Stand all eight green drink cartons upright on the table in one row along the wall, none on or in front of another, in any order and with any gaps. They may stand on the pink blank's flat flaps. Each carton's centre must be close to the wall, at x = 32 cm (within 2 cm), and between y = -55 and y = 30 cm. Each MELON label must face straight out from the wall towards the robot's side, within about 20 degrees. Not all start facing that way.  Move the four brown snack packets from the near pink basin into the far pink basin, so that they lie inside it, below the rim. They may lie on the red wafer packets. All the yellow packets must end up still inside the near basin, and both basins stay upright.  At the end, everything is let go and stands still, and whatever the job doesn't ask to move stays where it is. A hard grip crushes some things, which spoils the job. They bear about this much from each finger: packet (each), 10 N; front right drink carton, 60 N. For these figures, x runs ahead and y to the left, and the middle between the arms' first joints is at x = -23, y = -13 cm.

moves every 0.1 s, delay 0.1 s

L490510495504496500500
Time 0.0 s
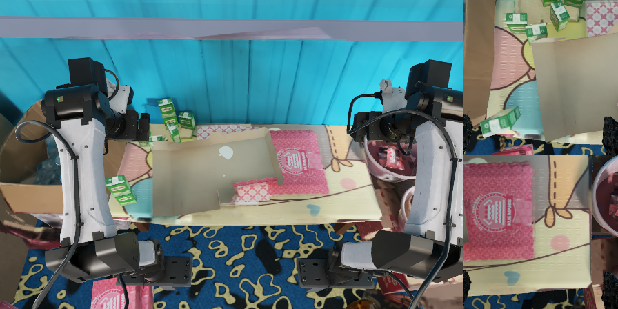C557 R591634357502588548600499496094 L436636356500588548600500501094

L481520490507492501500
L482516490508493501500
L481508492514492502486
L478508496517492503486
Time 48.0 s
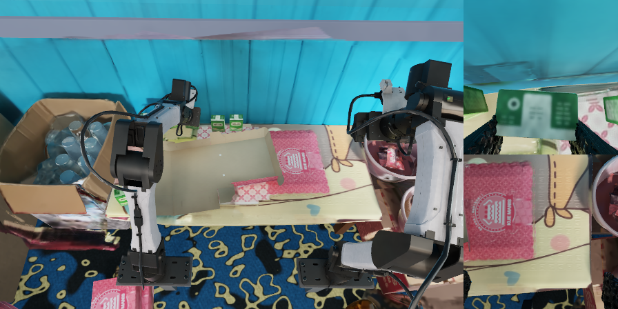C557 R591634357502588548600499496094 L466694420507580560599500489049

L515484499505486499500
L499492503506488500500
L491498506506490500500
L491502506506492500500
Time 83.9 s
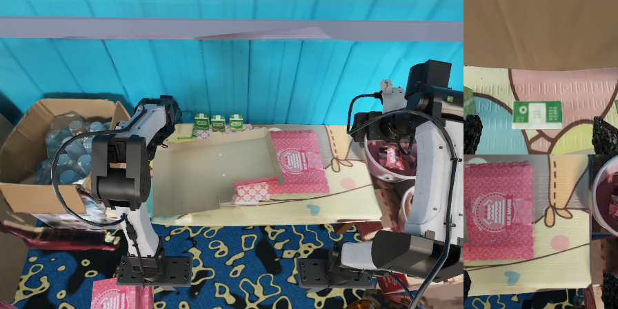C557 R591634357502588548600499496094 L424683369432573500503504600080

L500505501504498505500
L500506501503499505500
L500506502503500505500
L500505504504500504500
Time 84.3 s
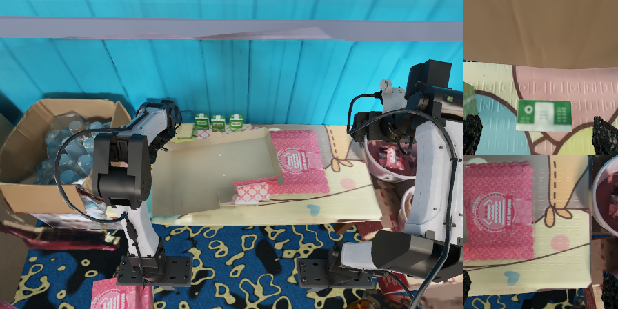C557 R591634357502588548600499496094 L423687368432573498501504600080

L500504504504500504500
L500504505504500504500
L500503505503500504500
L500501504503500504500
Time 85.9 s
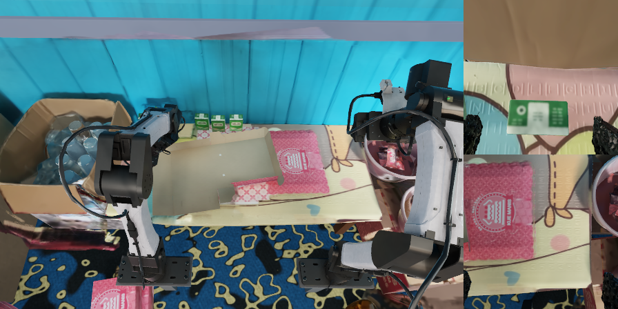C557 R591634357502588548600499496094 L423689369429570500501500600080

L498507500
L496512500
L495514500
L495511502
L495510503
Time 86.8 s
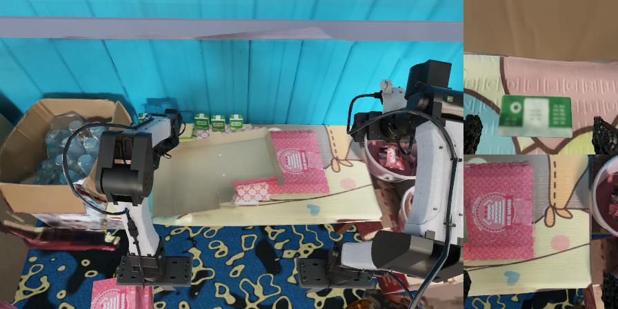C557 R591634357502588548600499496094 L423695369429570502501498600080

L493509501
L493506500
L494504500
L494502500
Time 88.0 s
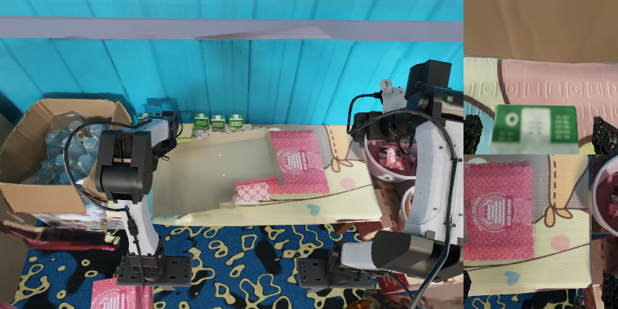C557 R591634357502588548600499496094 L421698369429570501502501600080

hold
L500500500500500500463
L500500500500500500463
L501500500500500500480
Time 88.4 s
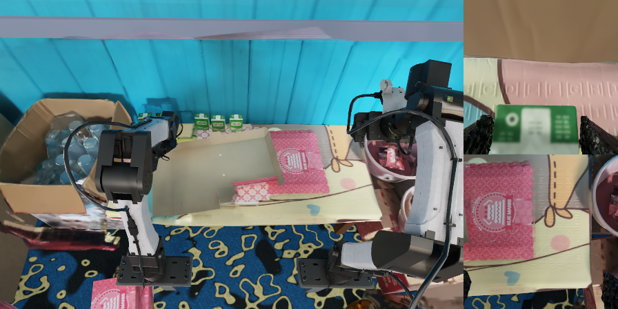C557 R591634357502588548600499496094 L421698369429570501502501600056

L501500500500500500494
L500500500500499500494
L500500500500499500495
L501486500500500500505
L500472500
L500453500
L501435502
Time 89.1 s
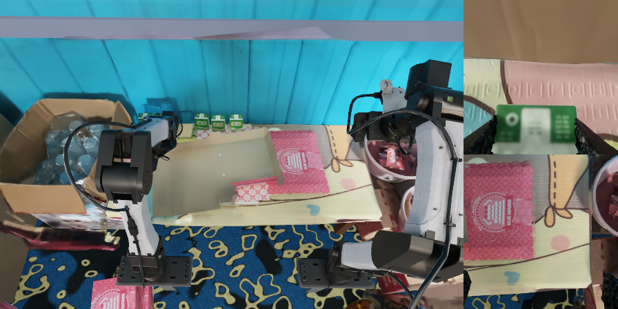C557 R591634357502588548600499496094 L421696368429570500502503600049

L501424501
L500419496
L504423495
L507427496
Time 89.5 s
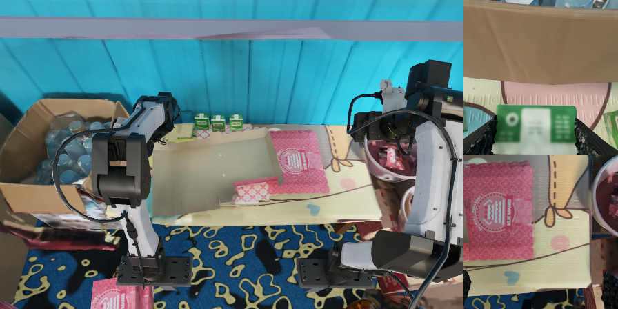C557 R591634357502588548600499496094 L421678372429570502502500600049

L511445500498509500500
L514465502497516500500
L519485507496523500500
L521488515498526500500
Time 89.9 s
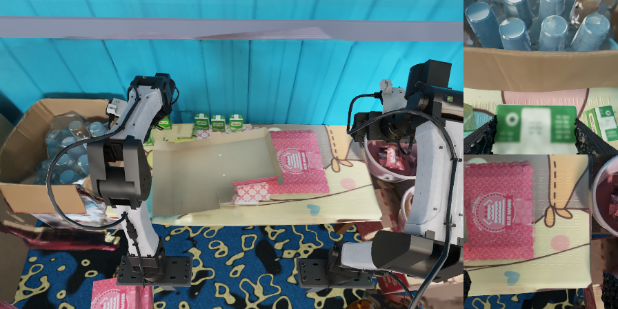C557 R591634357502588548600499496094 L423665375429570506509501600049

L523487524503528499500
L526488531505529498500
L528489534506529497500
L529488537507529496500
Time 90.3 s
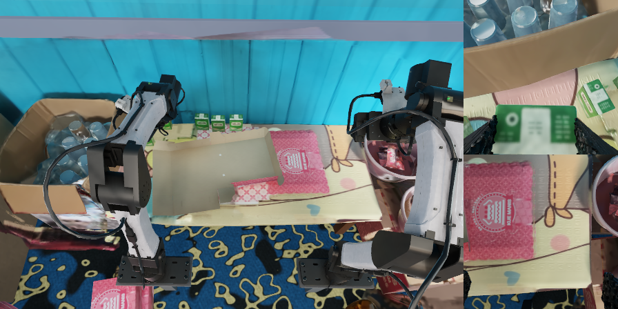C557 R591634357502588548600499496094 L427667379431570518533508594049

L530487538507530496500
L530485538508530496500
L531483539509531495500
L530481540510530495500
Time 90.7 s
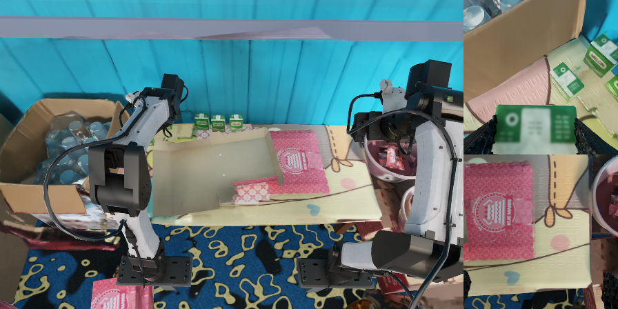C557 R591634357502588548600499496094 L431670388439572533556510582049

L532480541510531495500
L532479542511531495500
L533479542511531495500
L534480542510532494500
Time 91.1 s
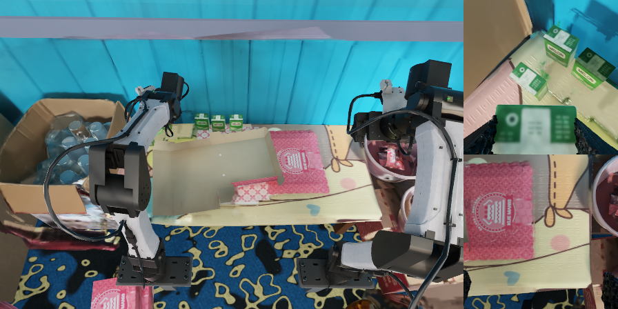C557 R591634357502588548600499496094 L437672396452574546576509564049

L534481543510532494500
L533483544509532494500
L533485546509531495500
L534484548510532494500
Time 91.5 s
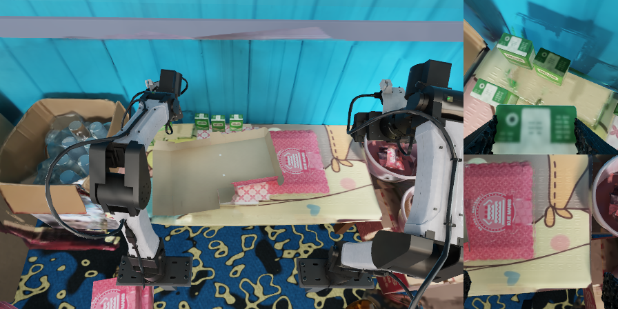C557 R591634357502588548600499496094 L443673404468576556591508541049

L535479549512532494500
L534475548513532493500
L532483546514528493500
L530493544514524493500
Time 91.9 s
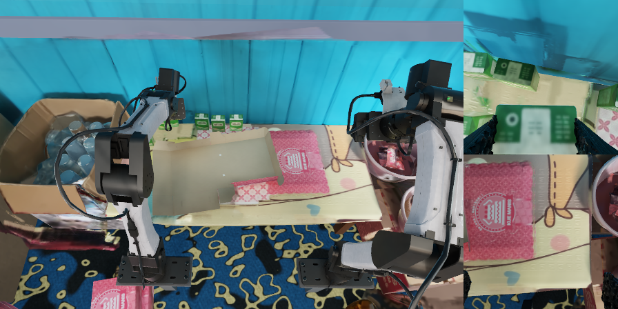C557 R591634357502588548600499496094 L448678412484579559598507517049

L526505537514517494500
L521511531514512494500
L517509526513509494500
L515508524513507494500
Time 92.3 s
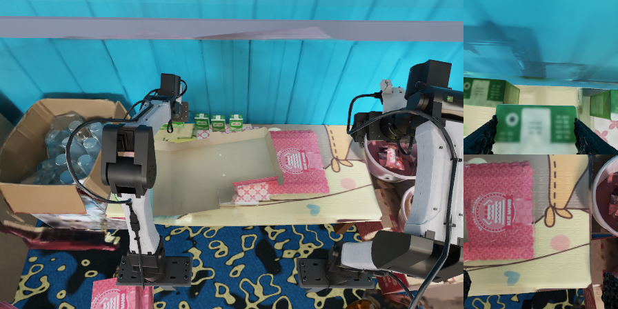C557 R591634357502588548600499496094 L451688418493579561600505505049

L514502525513506494500
L513498524513505494500
L512494524513505494500
L512491523513505494500
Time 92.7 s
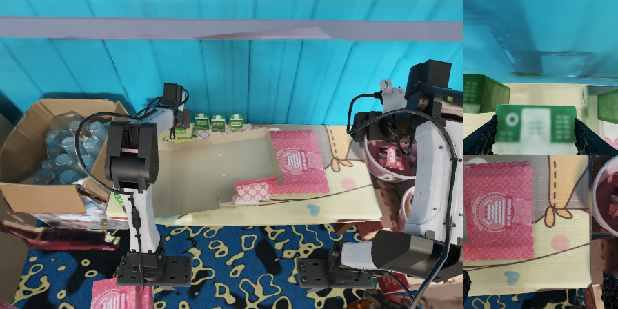C557 R591634357502588548600499496094 L452697419494579561600505504049

L512490521512505494500
L512492518511505494500
L512495516509505494500
L512498514508505494500
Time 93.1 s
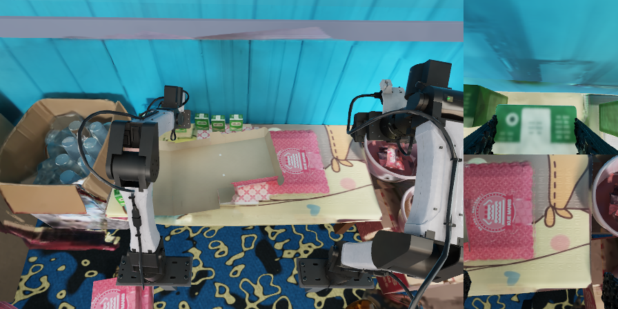C557 R591634357502588548600499496094 L452698421494576565600505504049

L511500513507505495500
L511502511506505495500
L511502509505505495500
L511501508504505495500
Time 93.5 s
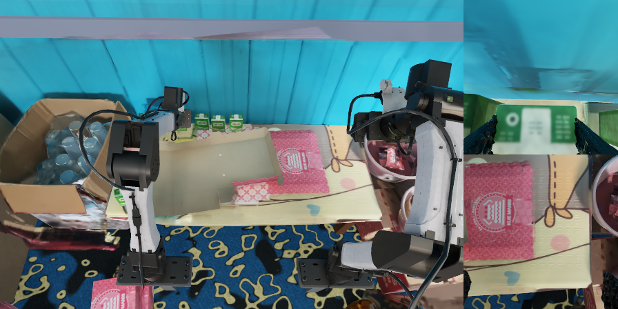C557 R591634357502588548600499496094 L452698422494574567600504504049

L511501507504505495500
L511501506503505495500
L511502506503505495500
L511502506503505495500
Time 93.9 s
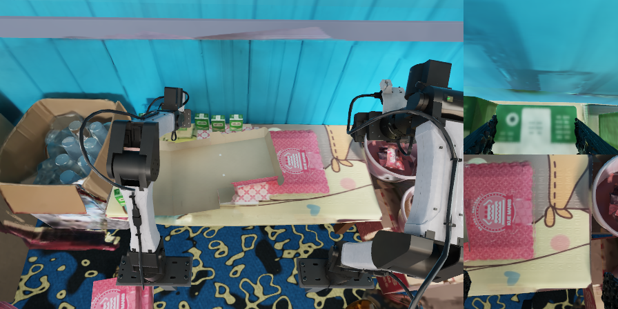C557 R591634357502588548600499496094 L452698423494573568600504504049

L510501505503505496500
L509501503502504497500
L507501501501503498500
L505501500
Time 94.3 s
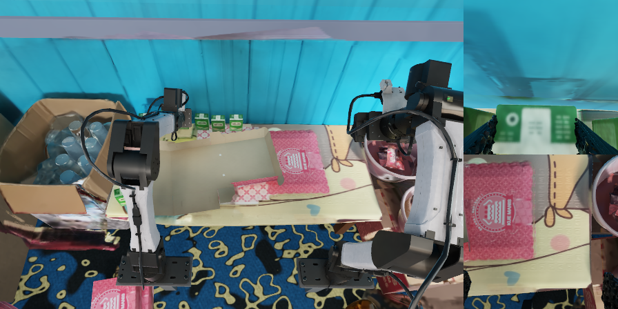C557 R591634357502588548600499496094 L453698424498571570600501501049

L503501499
L502500499
hold
hold
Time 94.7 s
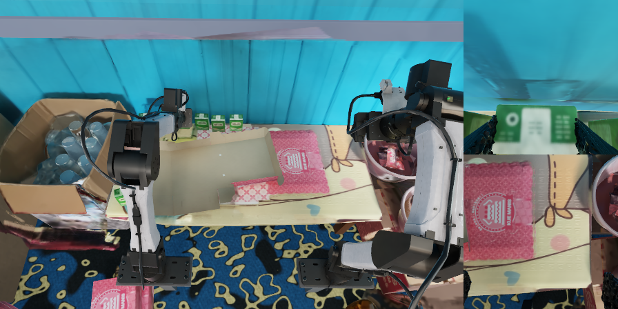C557 R591634357502588548600499496094 L454698425500571571600500500049

L501501499499500500516
L500501499499500500516
L499500499499499500511
L498495500
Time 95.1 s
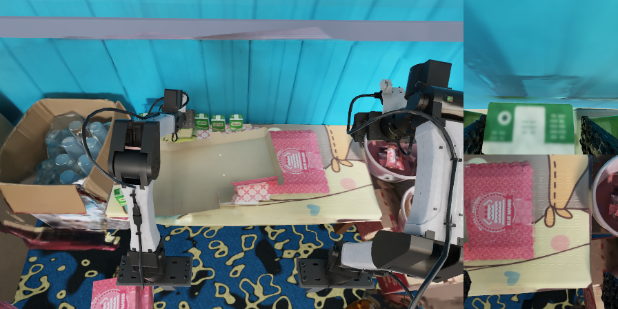C557 R591634357502588548600499496094 L455700424501572570600500499064

L498493501
L497493502
L497480500
L497469498
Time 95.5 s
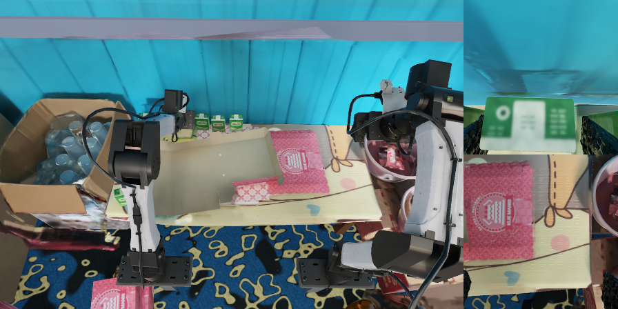C557 R591634357502588548600499496094 L455701424501573568600500499064

L497451495
L496430496505499500500
L485419494507499500500
L475419490506499500500
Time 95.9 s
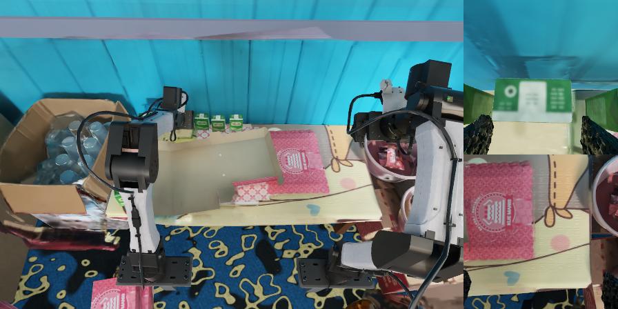C557 R591634357502588548600499496094 L454695420501576565600500499064

L464438484503500500509
L458456482501501500509
L462467482500502500505
L467470481500503500495
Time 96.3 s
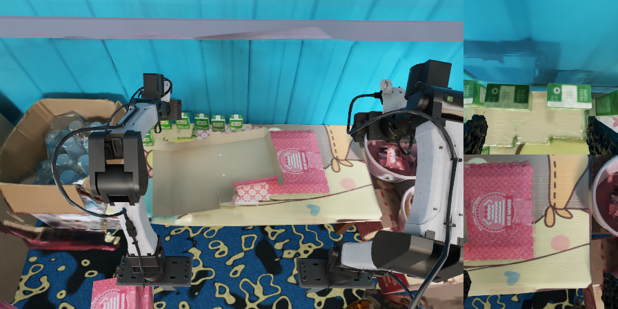C557 R591634357502588548600499496094 L443680416499574567600500502073

L469468480501504500494
L470466481502504500500
L468467481502504500500
L467469481501505500500
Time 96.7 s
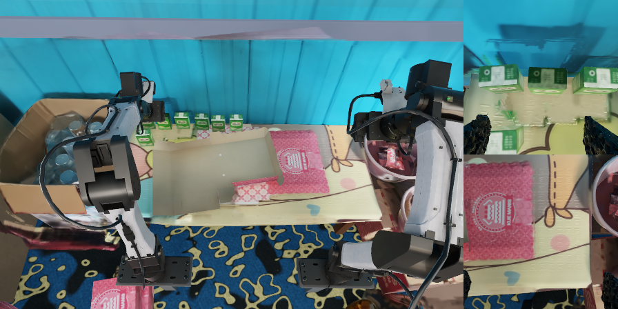C557 R591634357502588548600499496094 L431676409499577564600499502068

L470471482501505500500
L478485488503505501500
L487500492505505501500
L496504495505504501500
